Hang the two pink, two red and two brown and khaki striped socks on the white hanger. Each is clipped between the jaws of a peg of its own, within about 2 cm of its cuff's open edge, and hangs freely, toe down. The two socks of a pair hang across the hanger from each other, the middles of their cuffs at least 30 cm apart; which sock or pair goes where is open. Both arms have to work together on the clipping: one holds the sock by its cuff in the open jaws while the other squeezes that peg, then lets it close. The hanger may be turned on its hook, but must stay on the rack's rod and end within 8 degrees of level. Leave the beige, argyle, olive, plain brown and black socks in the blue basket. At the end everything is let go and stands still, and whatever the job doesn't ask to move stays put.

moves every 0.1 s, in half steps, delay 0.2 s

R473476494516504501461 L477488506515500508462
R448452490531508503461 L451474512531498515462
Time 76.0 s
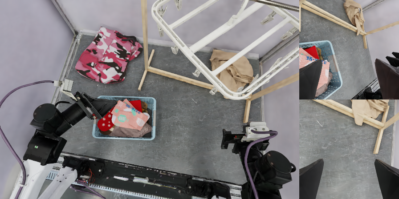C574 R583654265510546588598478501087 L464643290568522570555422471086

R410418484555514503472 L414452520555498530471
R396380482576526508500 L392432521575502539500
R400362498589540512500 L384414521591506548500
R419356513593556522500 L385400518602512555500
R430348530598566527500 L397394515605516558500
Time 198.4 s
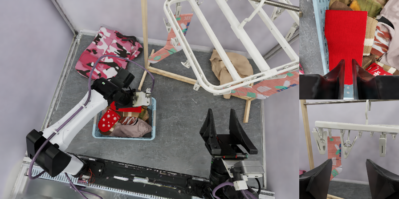C574 R550607272500448585600499500057 L473689296531595501500501400010

L501530480
L501518471
L501506467
L498498476
L497496482
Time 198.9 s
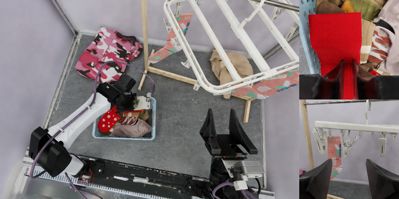C574 R550607272500448585600499500057 L473695293529596499500499400010

L495468495
L491442497
L481422507503504504540
L470408515503508506540
L469434509501506506540
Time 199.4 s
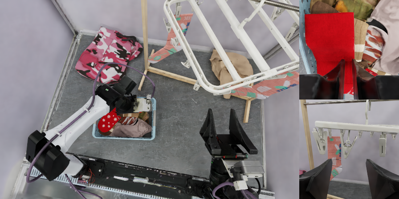C574 R550607272500448585600499500057 L473692291530596499500499400015

L467466497497506509537
L472492490495504507533
L478498491497504505519
L486496498
L488496500
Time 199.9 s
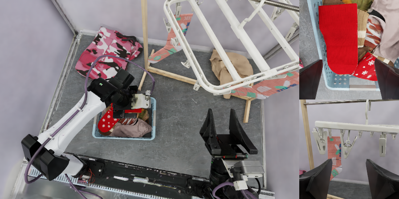C574 R550607272500448585600499500057 L471683293528596500498500400084

L490496500
L492496499
L496496501
L498496500
hold
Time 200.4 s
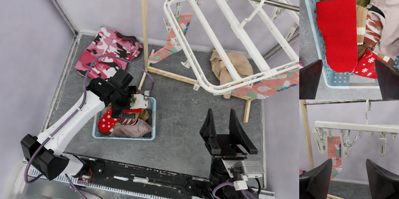C574 R550607272500448585600499500057 L470683293527596499497500400085

hold
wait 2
L495518505498500511500
L487536510497500519500
L488548512497500521500
L490558514495500521500
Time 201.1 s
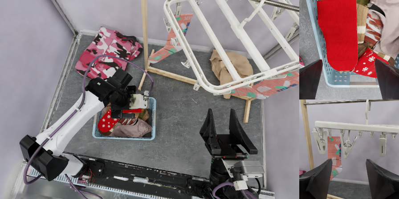C574 R550607272500448585600499500057 L469682293526596500496501400085

L496560511494500515500
L497558509496500511500
L501548504495502507500
L505538503
L507530505
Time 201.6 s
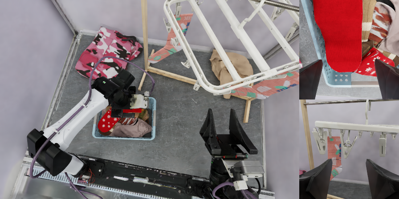C574 R550607272500448585600499500057 L467688294518598499497499400085

L507528503
L506528501
L504524499
L500516500
L500504500
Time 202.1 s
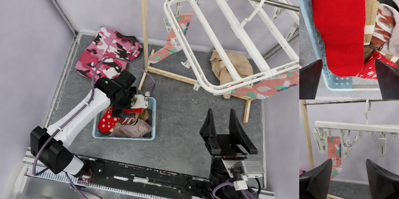C574 R550607272500448585600499500057 L467691295517599498497498400085

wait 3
L502502498
L502506500
L500510500
L500514498
L500516498
L500516500
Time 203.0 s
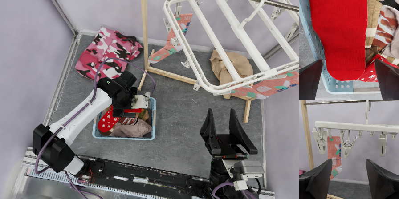C574 R550607272500448585600499500057 L467693295516599497497498400085

L502510502
L502508502
L502506502502500500472
L502504502502500500472
L502504502502500500479
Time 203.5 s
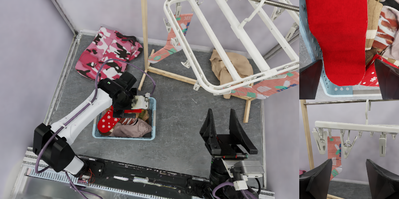C574 R550607272500448585600499500057 L467695295516599497496497400082

L502504502502500498489
L502502502502500498489
L502502502502500498489
hold
hold
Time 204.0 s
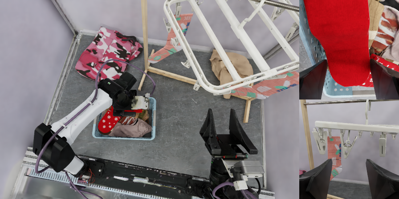C574 R550607272500448585600499500057 L467695294516599496497497400069

hold
hold
hold
hold
hold
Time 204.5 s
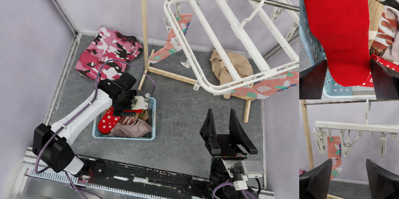C574 R550607272500448585600499500057 L467695294516599497497497400069

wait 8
L502500502500500500514
L502500502500500500508
L502500502500500500507
hold
hold
hold
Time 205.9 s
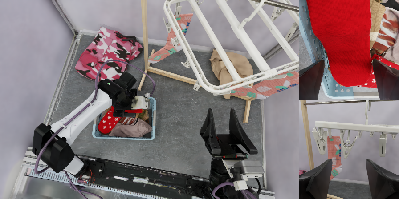C574 R550607272500448585600499500057 L467695295517599498496498400078

hold
L500500498494500501500
L500502498490500502500
L500504500486500502500
L500504500482500501500
L500502498486500498500
L500500498491500497500
L500498500495500497479
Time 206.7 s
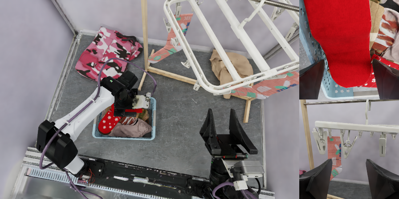C574 R550607272500448585600499500057 L467696295515599492496493400078

L500498500496500499479
L498498502498500498485
L498498502500500500487
L496496501500500500487
L496496501500500502487
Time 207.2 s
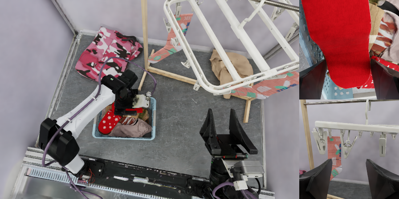C574 R550607272500448585600499500057 L468696295516598489496490401070

L496496501
L496496501
L496498503
L496498503
L496498503
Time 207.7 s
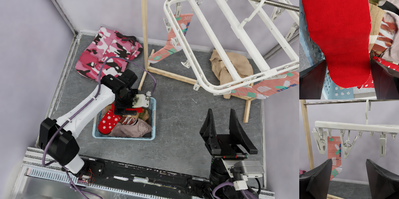C574 R550607272500448585600499500057 L468696295517598489495490401070

L496498501
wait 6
L498470500
L498440500
L498402502502500489490
L496382501503500481490
L491360493501502467490
L490336485503506455490
L493318481507508444490
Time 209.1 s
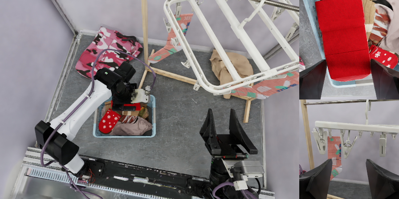C574 R550607272500448585600499500057 L467684298520598492497493400070

L498314478511510440490
L478340487511494442490
L459368498505478444490
L426426520498452460490
L410462543493432471490
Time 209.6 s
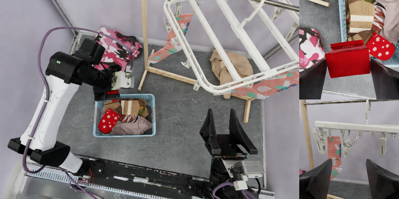C574 R550607272500448585600499500057 L461653304546589506501506400070

L404490556494418477490
L402500570498410478490
L397506579503404481490
L393504590510400484490
L406528582511410490490
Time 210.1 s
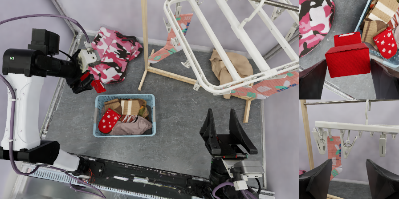C574 R550607272500448585600499500057 L437650314547584526548500412070

L418550570511422492490
L450576544509448494490
L475586530512470496490
L491590518514486500490
L500590514516494499490
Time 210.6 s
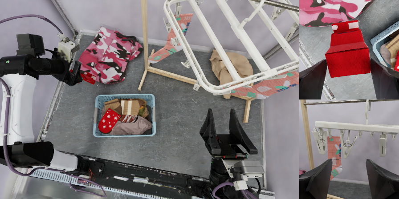C574 R550607272500448585600499500057 L419663323531585543584497446070

L487576492518498501490
L473564472518498501490
L456542442518500501490
L450522427520504501490
L450520417518508501490
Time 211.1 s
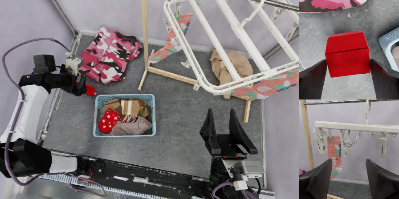C574 R550607272500448585600499500057 L415685317527587542588495453070

L455528412512512500490
L463546411504514501490
L468560412496516503490
L469570410491516506490
L469572408489516506490
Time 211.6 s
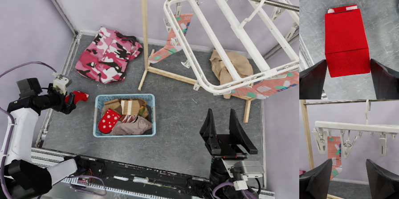C574 R550607272500448585600499500057 L400692298521587544590500457069

L466574404487516508490
L460574403485514510490
L466564416488514512490
L471554432492514511490
L486534464497514509490
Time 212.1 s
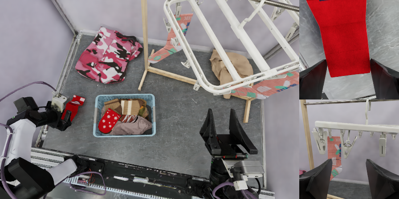C574 R550607272500448585600499500057 L391706279519593532590497456069

L497520484501514504490
L502520489501512504517
L503520491501510504517
L503518491500508502515
L509514494500506500500
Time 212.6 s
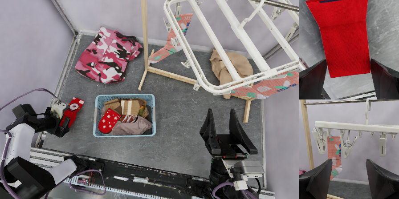C574 R550607272500448585600499500057 L388709273517594529588499453077

L512510496
L510506498
L508502501
L504476501
L504452499
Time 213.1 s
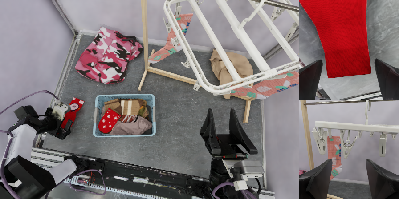C574 R550607272500448585600499500057 L388711272516595528587500451085

L502428500
L501406506
L520418533508500497500
L541440554509500491500
L569468586510500486500
